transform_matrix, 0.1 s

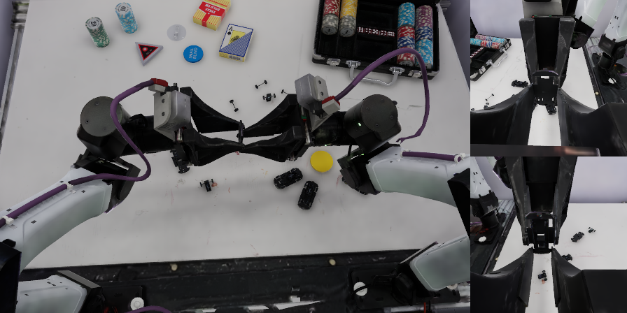R 243 -9 210, -2 99 13, 100 2 0, 26. L 243 9 234, 2 -100 8, -100 -2 0, 28. Camera -24 28 803, 37 -2 -93, -7 -100 0
right matrix: 0.006 1.000 -0.020 0.243 -0.133 0.021 0.991 -0.009 0.991 -0.003 0.133 0.210; gripper: 0.026
left matrix: -0.003 -1.000 0.017 0.243 0.075 -0.017 -0.997 0.009 0.997 -0.002 0.075 0.234; gripper: 0.028

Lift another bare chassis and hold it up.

right gripper: 0.039
left gripper: 0.000
